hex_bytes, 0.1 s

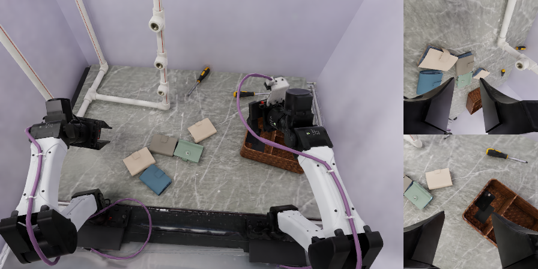R 204 651 467, -30 53 79, 94 1 35, 80. L -315 730 441, 10 84 54, 15 -55 82, 44. Camera 910, 2 85 52, 100 -2 0

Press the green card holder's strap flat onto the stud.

7FE8337DC7DA80581717E8008008008008008007FC
